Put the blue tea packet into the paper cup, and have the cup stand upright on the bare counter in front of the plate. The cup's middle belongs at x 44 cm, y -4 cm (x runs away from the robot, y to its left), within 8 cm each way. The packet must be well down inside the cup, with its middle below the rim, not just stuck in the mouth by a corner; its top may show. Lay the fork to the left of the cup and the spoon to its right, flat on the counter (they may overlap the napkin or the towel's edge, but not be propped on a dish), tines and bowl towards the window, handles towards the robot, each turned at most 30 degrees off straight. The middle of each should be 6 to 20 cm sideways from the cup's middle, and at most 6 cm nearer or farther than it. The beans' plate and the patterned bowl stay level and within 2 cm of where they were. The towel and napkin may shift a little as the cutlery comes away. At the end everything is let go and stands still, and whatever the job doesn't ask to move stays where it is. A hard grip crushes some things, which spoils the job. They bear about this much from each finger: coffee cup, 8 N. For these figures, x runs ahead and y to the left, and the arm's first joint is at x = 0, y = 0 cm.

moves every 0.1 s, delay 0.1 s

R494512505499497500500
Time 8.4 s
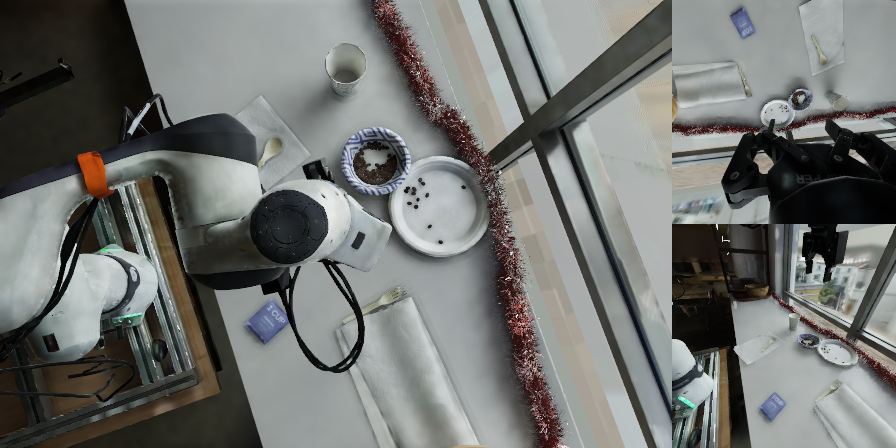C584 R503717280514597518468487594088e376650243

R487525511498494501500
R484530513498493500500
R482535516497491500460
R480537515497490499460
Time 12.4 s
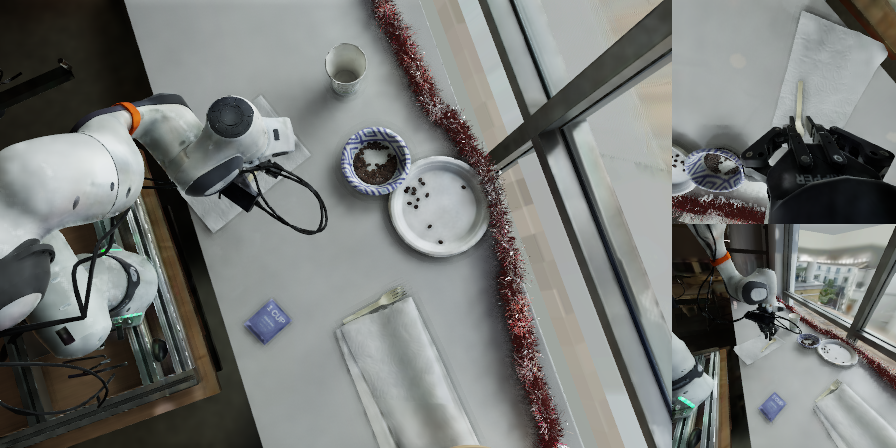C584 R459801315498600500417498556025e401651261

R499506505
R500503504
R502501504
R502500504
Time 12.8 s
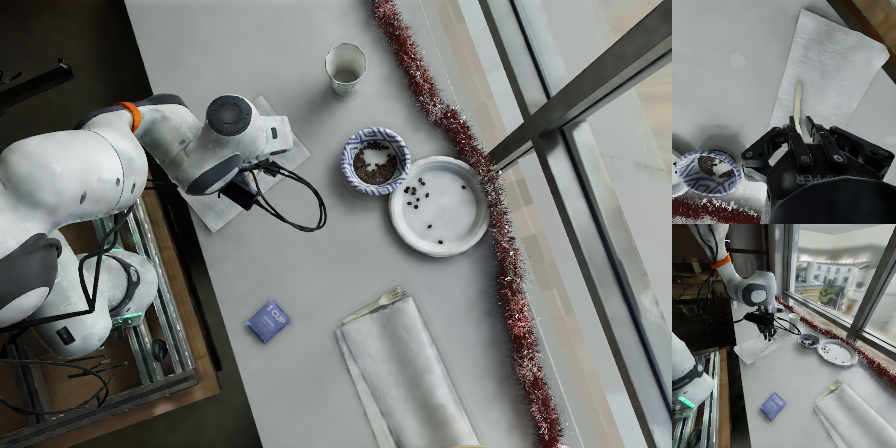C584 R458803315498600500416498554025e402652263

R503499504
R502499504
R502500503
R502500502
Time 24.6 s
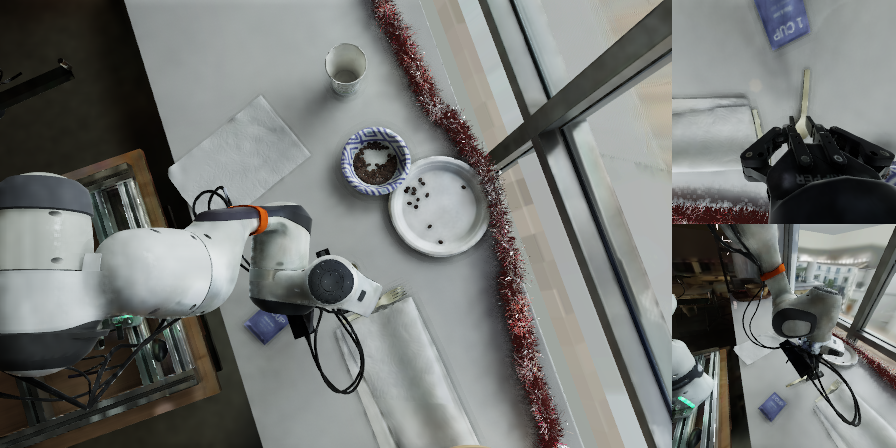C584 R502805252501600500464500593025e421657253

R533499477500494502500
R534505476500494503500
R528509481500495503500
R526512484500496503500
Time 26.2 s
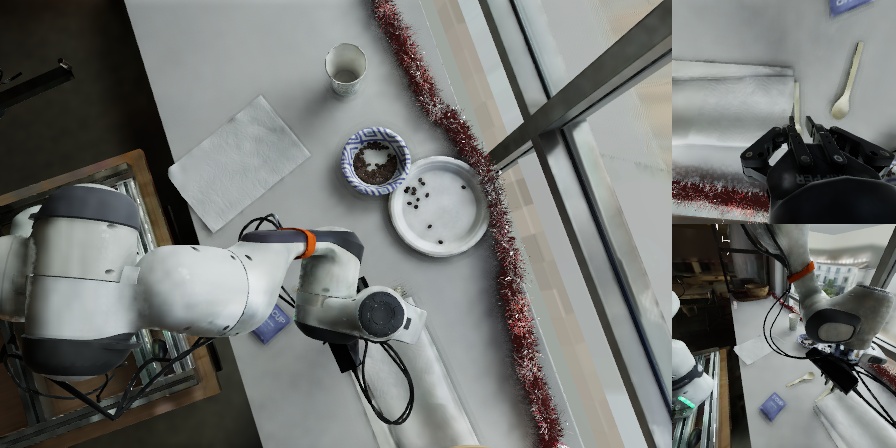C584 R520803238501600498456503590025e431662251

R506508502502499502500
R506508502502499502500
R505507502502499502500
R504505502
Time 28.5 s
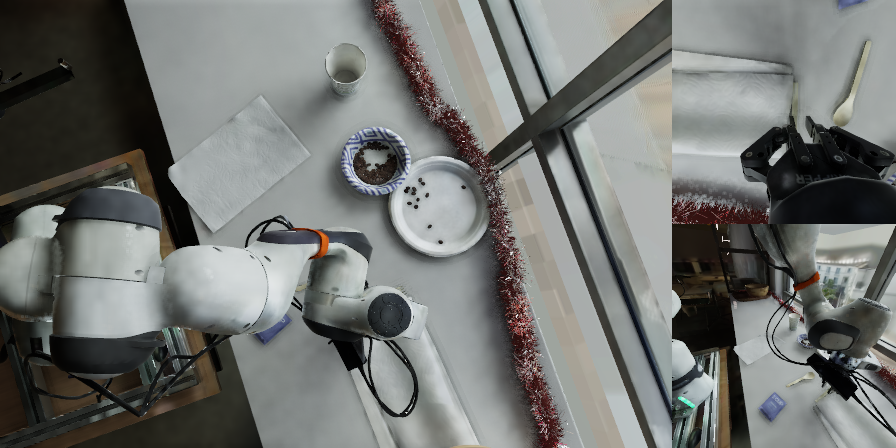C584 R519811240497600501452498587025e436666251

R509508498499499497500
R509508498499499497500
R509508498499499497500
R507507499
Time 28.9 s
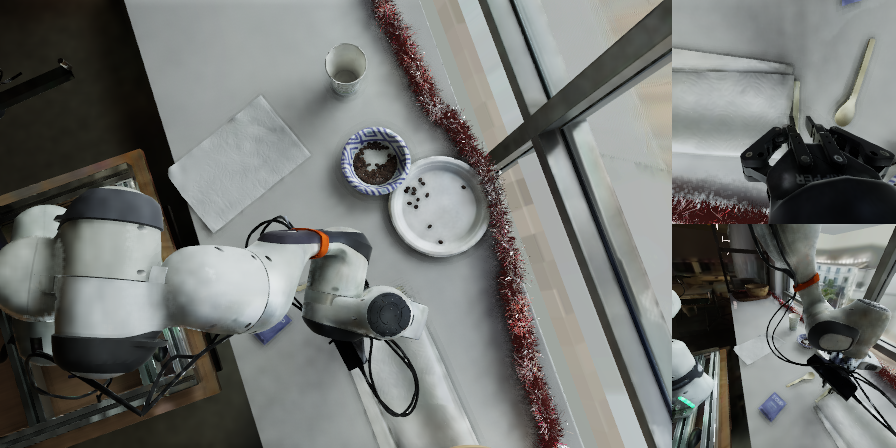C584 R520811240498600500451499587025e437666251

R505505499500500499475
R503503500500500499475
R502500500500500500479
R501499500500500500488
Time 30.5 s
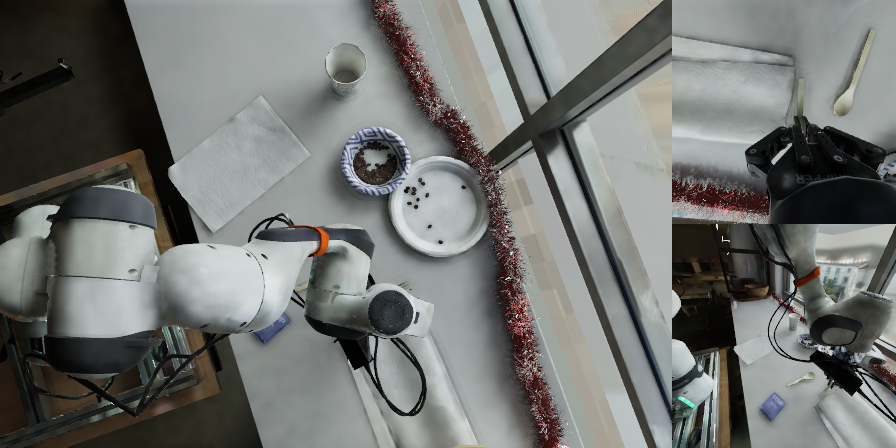C584 R524805242502600501450500587010e435665251

R486492499498501503491
R486498498498501503491
R489498498498501503491
R494496499
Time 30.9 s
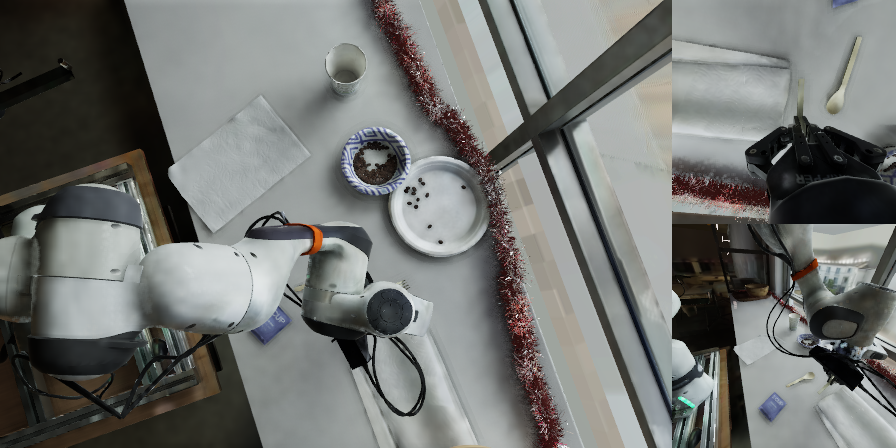C584 R522802242501600501450499587010e432663251

R498495500
R500496500
R501498500
hold
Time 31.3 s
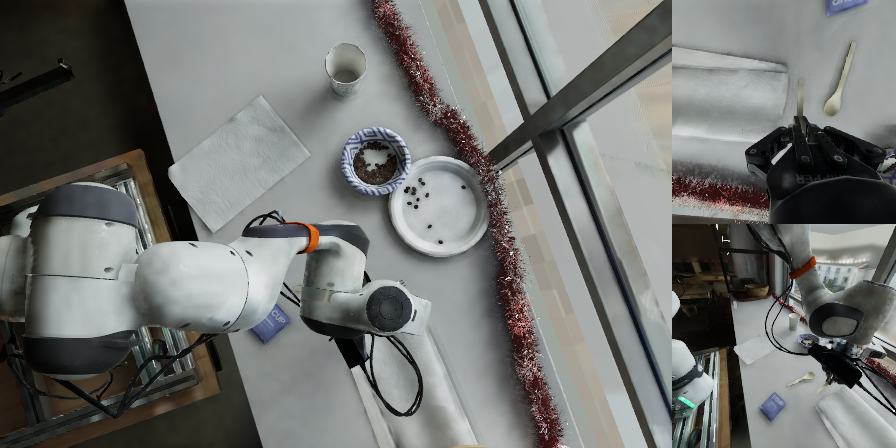C584 R521801242499600500451500587010e430662252

hold
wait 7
R492501512500501500491
R484501524500502500491
R481501528
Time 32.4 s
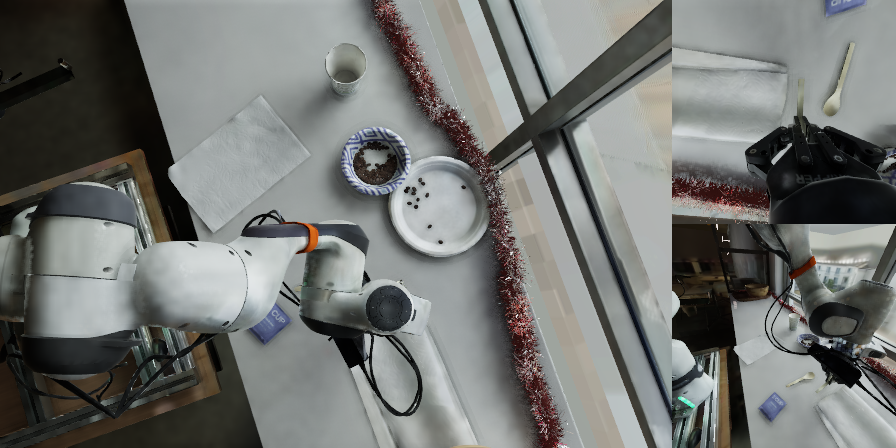C584 R520802243499600500451499587010e430662252

R477498535500503499491
R475496537500504497491
R474495540500504497491
R480495530501503496491
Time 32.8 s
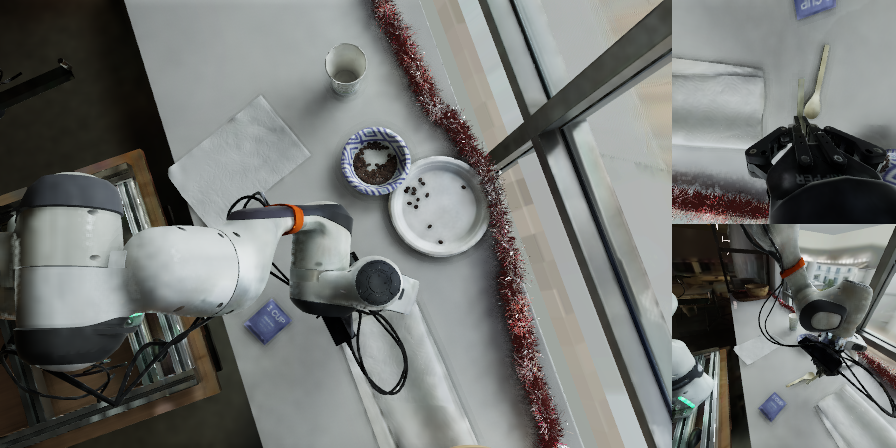C584 R513803253496600499453499589010e427660254

R479495530501503496491
R479495531501503496491
R475496536500503496491
R481496529500503496491
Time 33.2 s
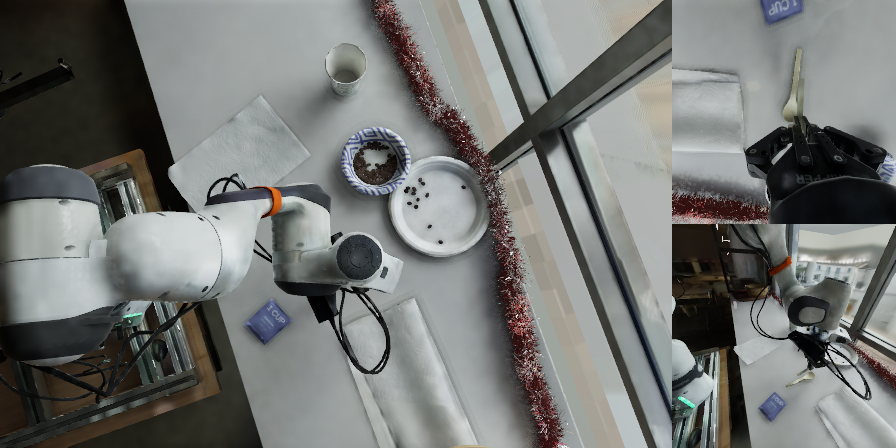C584 R507803261496600500456499590010e423658256

R480496531501503497491
R479495532501503497491
R477496536501504496491
R483496529501503496491
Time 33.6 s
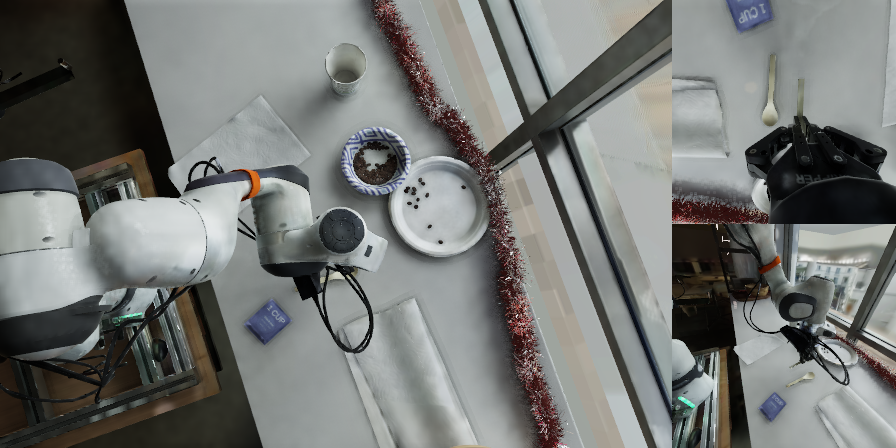C584 R499803272496600499458499591010e419656258

R481496531501503496491
R479496532501503497491
R477496537501503497491
R482496530501503496491
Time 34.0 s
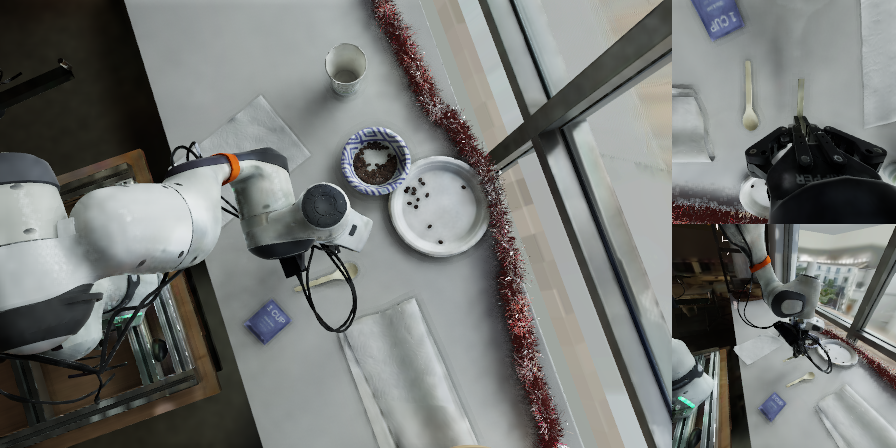C584 R493803281496600499461499592010e416655259

R481497531501503496491
R480499532501503496491
R479500534501503497491
R483500529501503497491
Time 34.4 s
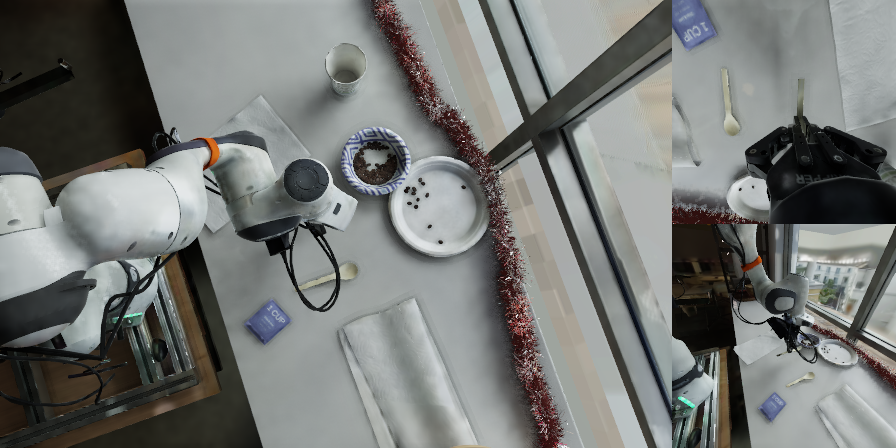C584 R486803291497600499463500593010e413654260

R488507521502502497491
R494512513502502497491
R497516508502502497491
R499518508501501497491
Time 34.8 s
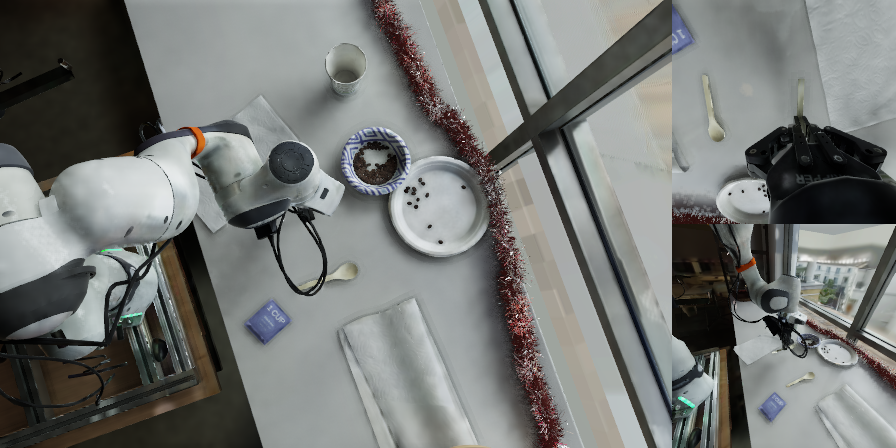C584 R481805297497600499464500593010e413654262

R500518509
R501516509
R501514509
R502511508
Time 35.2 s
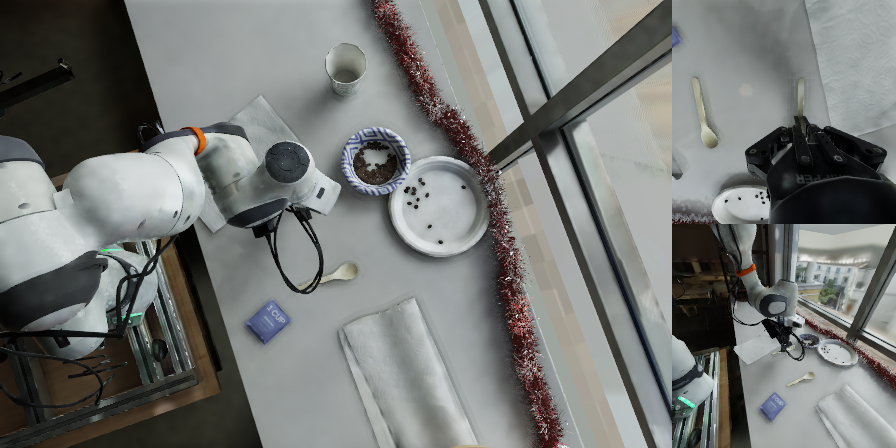C584 R480809298498600499465501594010e415656264

R503510508
R503510508
R503509507
R503507507
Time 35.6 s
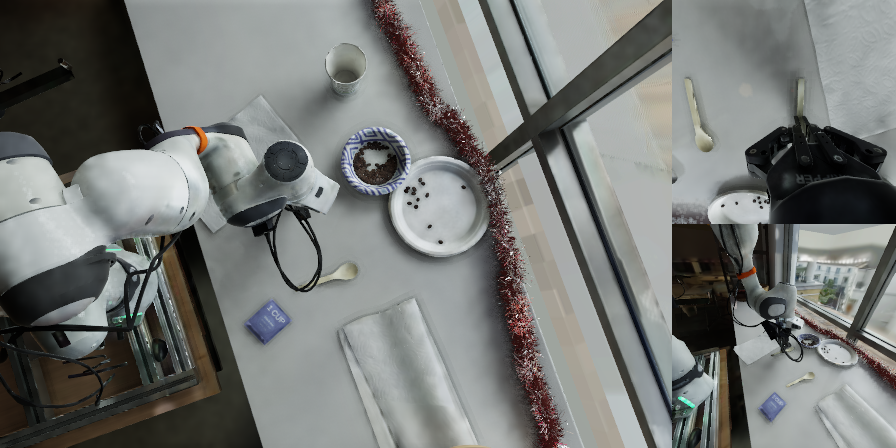C584 R479811298498600499465501594010e417657265

R504505506
R504504506
R505503506502501498516
R505503506502501498516
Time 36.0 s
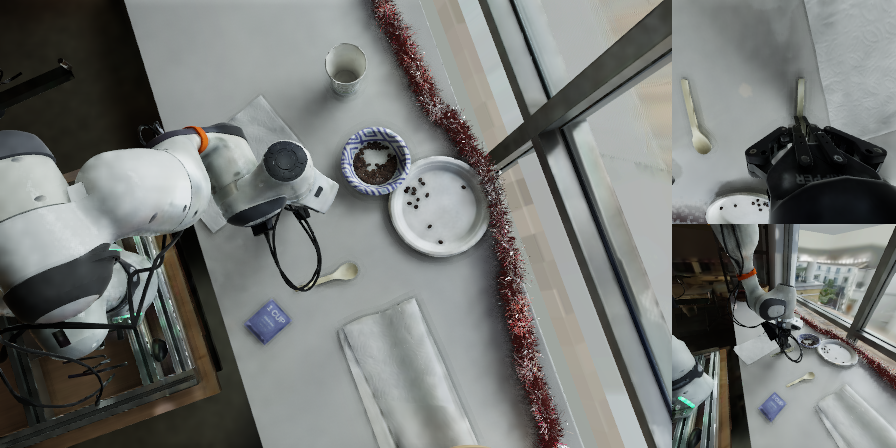C584 R479812299498600499465501594010e418657266

R504503504501501499515
R503502502501501499506
R502501501
R502500500
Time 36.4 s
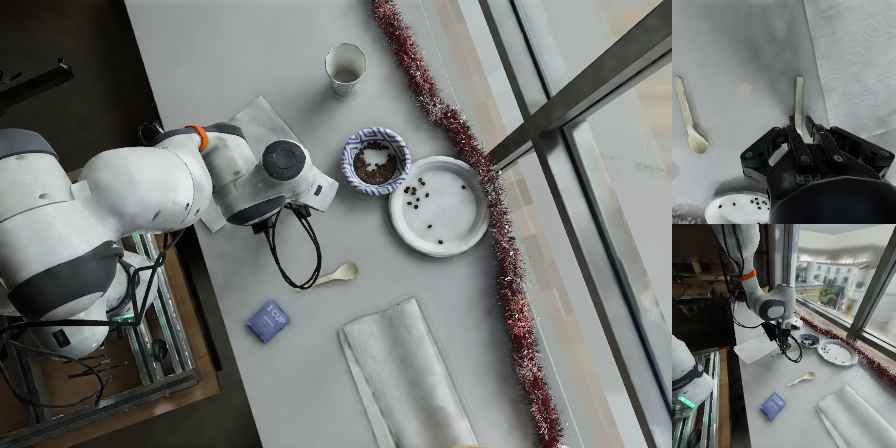C584 R480813300500600500465500594026e418657266

hold
hold
hold
hold
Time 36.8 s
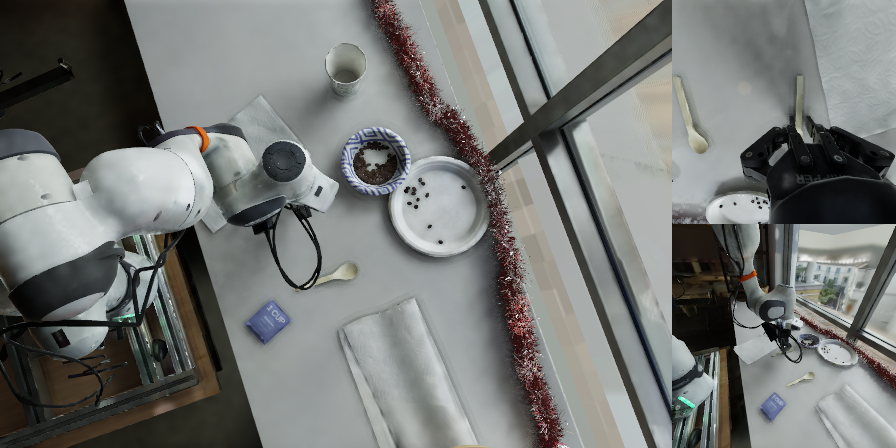C584 R480813300500600500466500594026e419657266

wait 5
R500483501
R501467502
R507459509501504506500
R511456515502508511500
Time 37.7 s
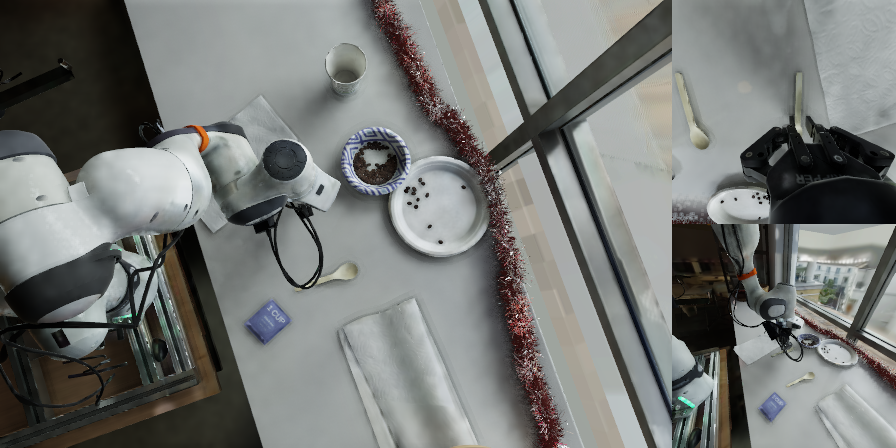C584 R481810301500600500466500594026e417657266

R516463522504511516500
R520474525504512519500
R523484526505513521540
R525492527505513522540
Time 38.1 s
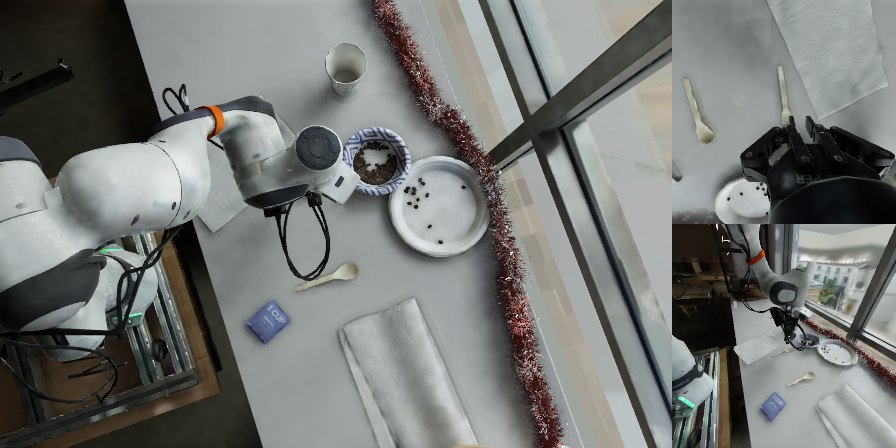C584 R486799307487599505480492598027e416656264

R527497529505513523540
R528499530505514523540
R529499531504514523540
R529497531504515523532
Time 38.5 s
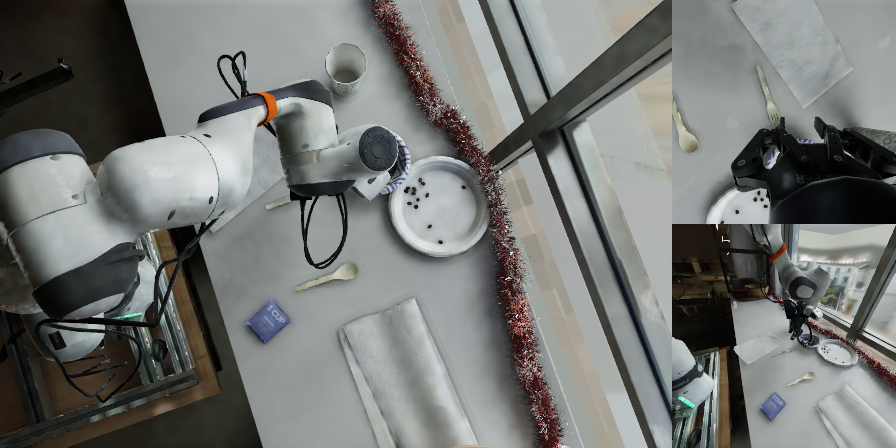C584 R493796315469594514497484599061e426662267

R529496532504516524523
R529495532504516524514
R530495531504516524505
R530495531503516523500
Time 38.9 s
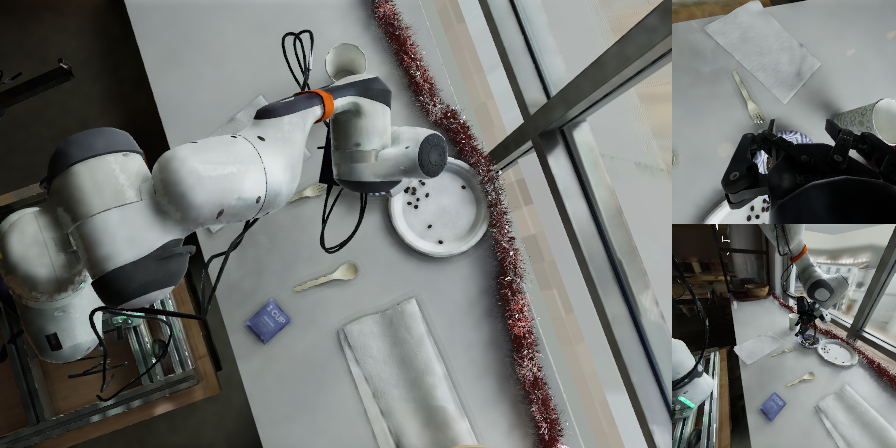C584 R500793324453584526517480596088e438671270

R530494531503516523500
R530494531503515523500
R530493531503515524500
R531493530503515524500
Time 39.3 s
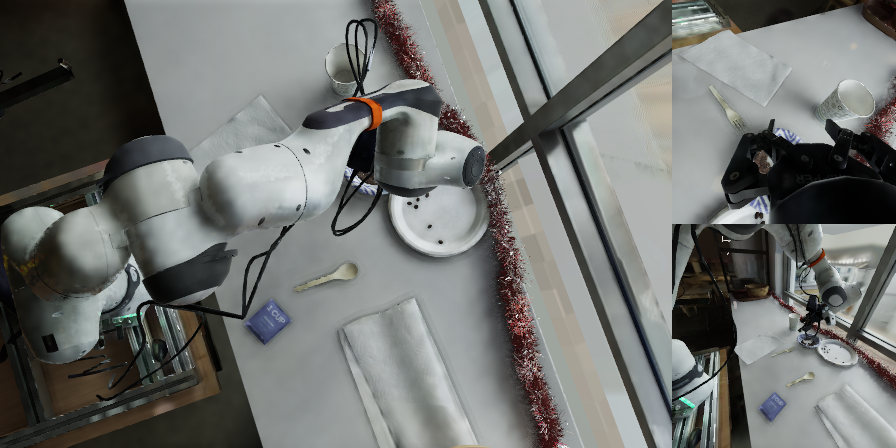C584 R507791332443573538535480592088e448682271

R530494530503515524500
R529495530503515523500
R521498521502510517500
R513503521502509516500
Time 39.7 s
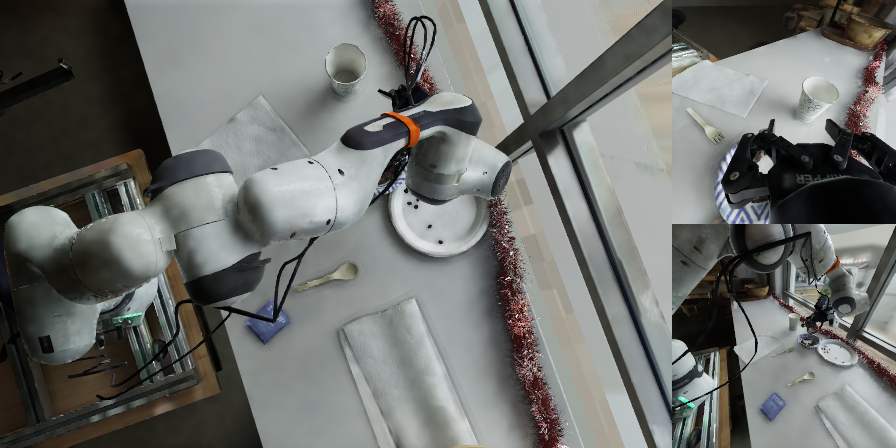C584 R515788341436557552553485583088e458696270

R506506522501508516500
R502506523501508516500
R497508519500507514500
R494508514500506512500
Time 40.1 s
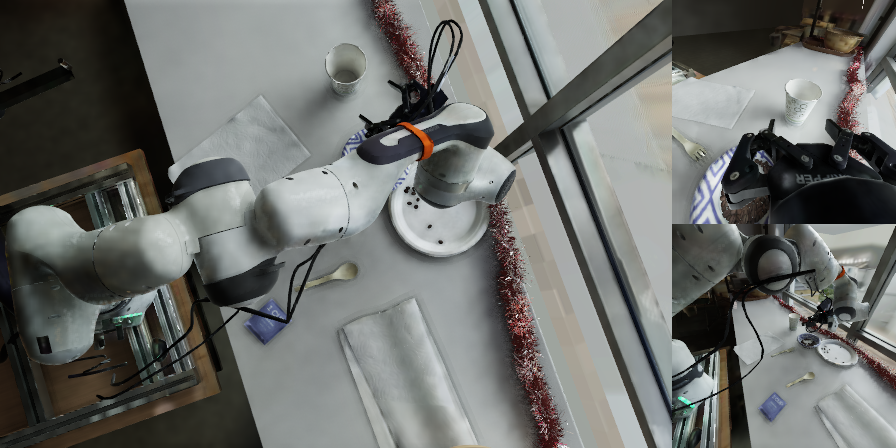C584 R519789348435546560564489576088e462706269

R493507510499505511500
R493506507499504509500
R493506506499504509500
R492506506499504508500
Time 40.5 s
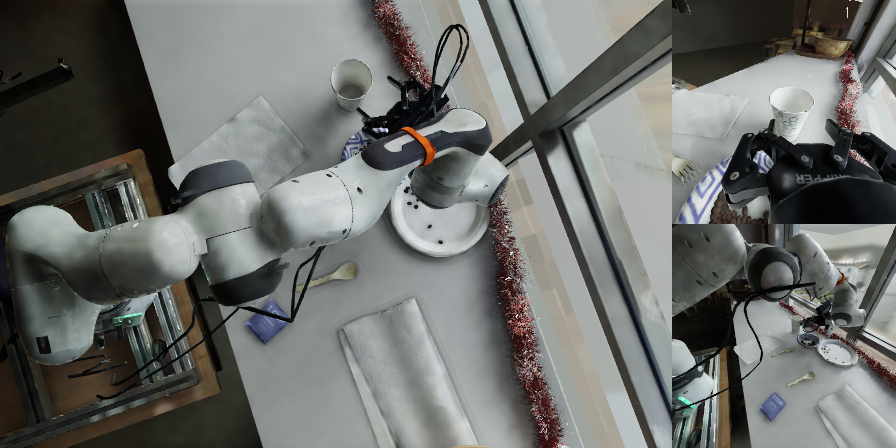C584 R518791352435539565569494572088e463710269

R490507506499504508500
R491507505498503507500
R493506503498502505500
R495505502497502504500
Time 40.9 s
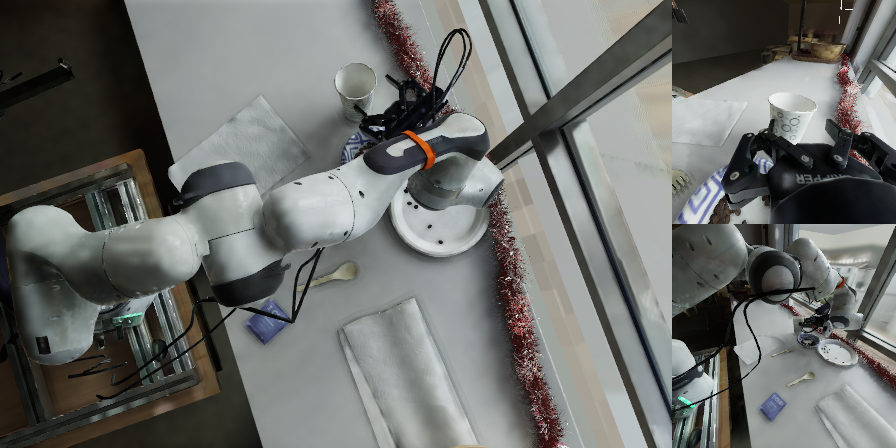C584 R517792354435534568571496570088e463711269

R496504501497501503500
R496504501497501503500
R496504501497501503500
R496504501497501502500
